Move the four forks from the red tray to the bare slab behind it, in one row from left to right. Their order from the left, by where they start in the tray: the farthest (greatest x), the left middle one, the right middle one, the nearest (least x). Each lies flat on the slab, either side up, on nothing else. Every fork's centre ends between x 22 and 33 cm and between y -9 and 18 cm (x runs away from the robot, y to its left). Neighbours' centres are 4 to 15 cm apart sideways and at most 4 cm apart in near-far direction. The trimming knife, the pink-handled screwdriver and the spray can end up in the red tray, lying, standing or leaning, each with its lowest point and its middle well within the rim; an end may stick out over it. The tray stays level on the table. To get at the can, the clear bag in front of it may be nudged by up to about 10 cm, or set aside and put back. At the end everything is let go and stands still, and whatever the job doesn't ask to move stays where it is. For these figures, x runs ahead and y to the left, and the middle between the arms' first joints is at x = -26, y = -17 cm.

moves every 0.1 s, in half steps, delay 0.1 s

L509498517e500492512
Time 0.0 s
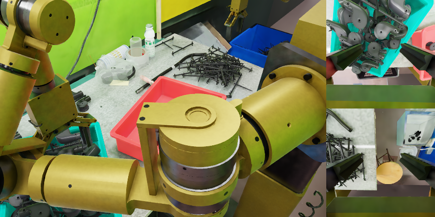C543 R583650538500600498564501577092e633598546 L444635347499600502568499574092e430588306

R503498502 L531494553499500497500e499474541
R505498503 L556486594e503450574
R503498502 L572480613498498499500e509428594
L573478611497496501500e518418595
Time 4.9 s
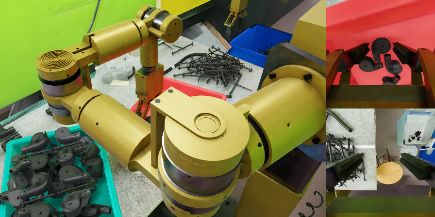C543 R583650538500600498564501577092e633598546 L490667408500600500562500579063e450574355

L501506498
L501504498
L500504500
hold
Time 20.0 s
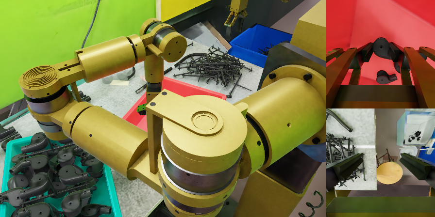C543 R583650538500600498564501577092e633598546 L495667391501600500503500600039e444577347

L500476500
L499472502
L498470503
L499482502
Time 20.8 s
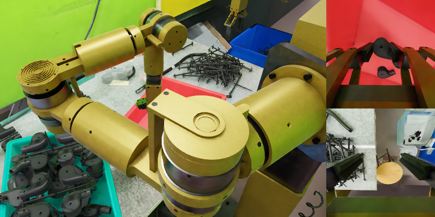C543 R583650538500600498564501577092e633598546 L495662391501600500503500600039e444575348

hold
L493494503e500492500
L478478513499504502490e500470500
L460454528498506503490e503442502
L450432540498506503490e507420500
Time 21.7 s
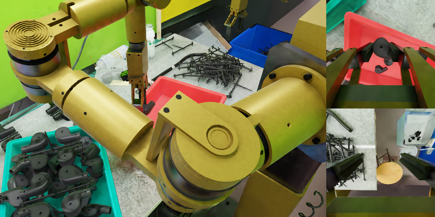C543 R583650538500600498564501577092e633598546 L482639403501600500511500599039e446553346

L481444528505502499490e511454490
L492478514e505482496
L498494503
hold
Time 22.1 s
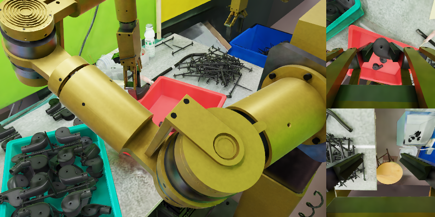C543 R583650538500600498564501577092e633598546 L479632406502600502512497599039e448546345

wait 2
L494508506e497506498
L473528521502502497490e493520503
L445554537e490538506
L416582539498500496490e488554512
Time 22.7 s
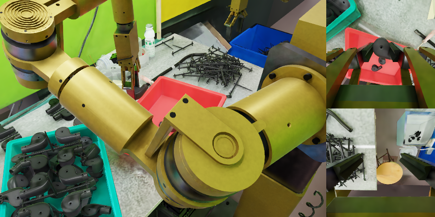C543 R583650538500600498564501577092e633598546 L474637411503600504514496599039e447550346

L397602532497502498490e488564512
L385608517497502501490e489566507
L384606499495502504490e490562506
L400590487494502506490e493550503
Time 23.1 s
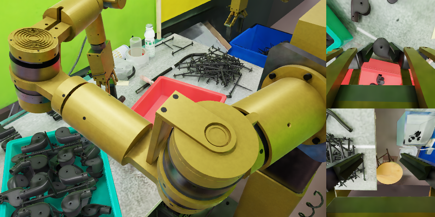C543 R583650538500600498564501577092e633598546 L450658417502600502518497598039e445561348

L438558486495502504490e496532502
L477524491e499514502
L495506497
hold
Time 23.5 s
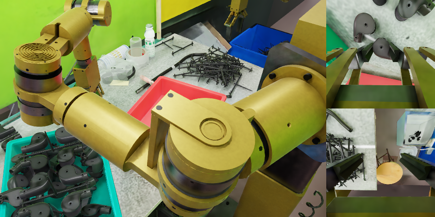C543 R583650538500600498564501577092e633598546 L443665415500600500519500598039e445566348

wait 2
L500502500
L500504500
L500504500
L502506501
L500506500
L500506500
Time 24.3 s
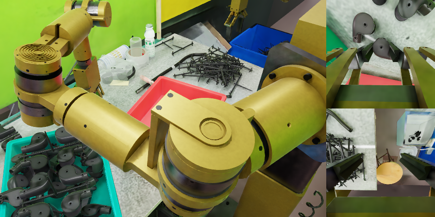C543 R583650538500600498564501577092e633598546 L443666415501600501519499598039e445566348

L500506500
L501506498
L501506498
L500506500
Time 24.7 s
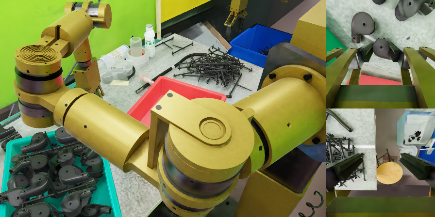C543 R583650538500600498564501577092e633598546 L442667415501600501519499598039e445567348

hold
hold
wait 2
L500500500500500500523
L500500500500500500523
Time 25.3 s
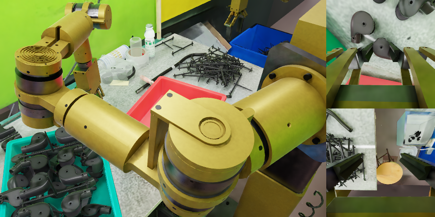C543 R583650538500600498564501577092e633598546 L443668415501600501519499598039e445567348

L500500500500500500521
L500500500500500500505
hold
hold
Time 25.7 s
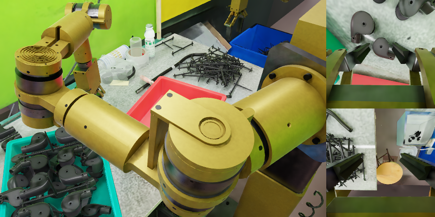C543 R583650538500600498564501577092e633598546 L442668415501600500519499598060e445567348

hold
L500488500
L500476500
L500470500
L499468502
L499470502
L499482502
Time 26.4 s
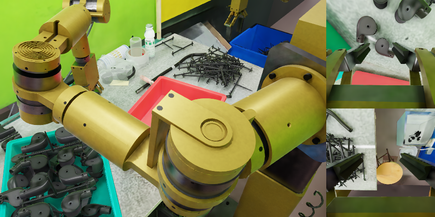C543 R583650538500600498564501577092e633598546 L442662414500600500518500598060e445565348

L501494503
hold
hold
L511492504e500494500
L543474509504498498500e503482499
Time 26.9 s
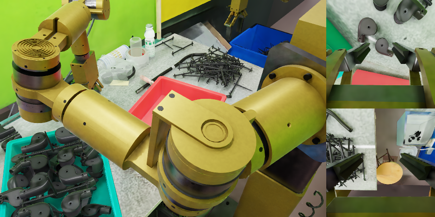C543 R583650538500600498564501577092e633598546 L442661415500600500518500598060e445563348

L579454512506496494500e502468497
L605438507506496494500e507458497
L616430497505498496500e511450497
L614432484502500497500e512448496
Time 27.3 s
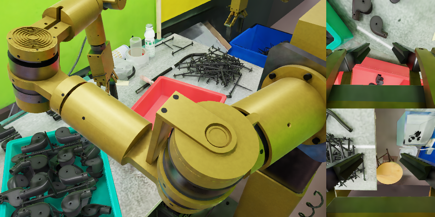C543 R583650538500600498564501577092e633598546 L463649416505600504514496599060e446556347

L598442472500498500500e512452496
L574456470e510462494
L543474479e506476494
L516490493e502490497
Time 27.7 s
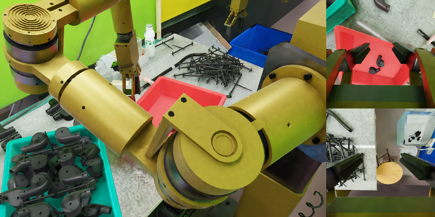C543 R583650538500600498564501577092e633598546 L479641410505600503513496599060e448549346

L503496499
hold
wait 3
L512508500e505502508
L541532501498498503500e517510526
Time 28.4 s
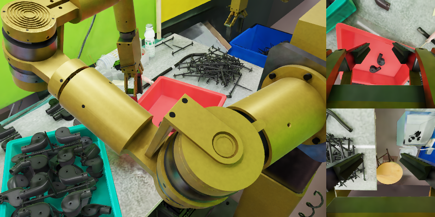C543 R583650538500600498564501577092e633598546 L480640410505600503513496599060e449548348

L580556499496498507500e533518550
L610572491494500506500e545524564
L619574480495502504500e548528564
L604562474e544526552
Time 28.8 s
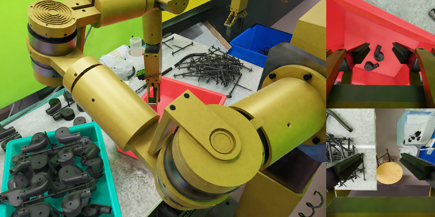C543 R583650538500600498564501577092e633598546 L497651409501600502509498600060e454551355

L572542477e531518535
L528516489e514508515
L507504497
hold
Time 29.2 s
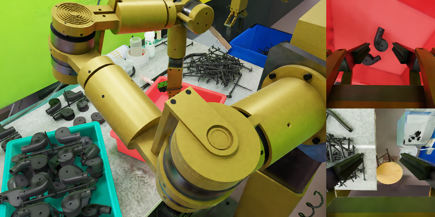C543 R583650538500600498564501577092e633598546 L509658406500600501511499599060e460554361

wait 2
L500508500
L500516500500498500500
L499516497
L499514497
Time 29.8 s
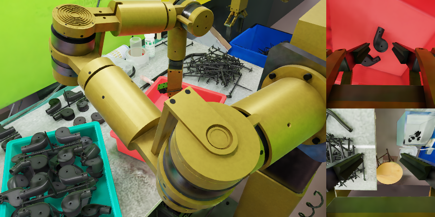C543 R583650538500600498564501577092e633598546 L509660406500600501510499599060e459555362

L501514498
L501512498
L501510498
L500510500
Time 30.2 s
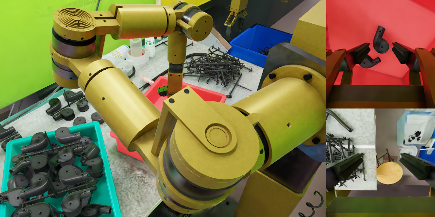C543 R583650538500600498564501577092e633598546 L510662406500600501510499599060e459556362

L500510500
L500508500
L500508500
L498506499
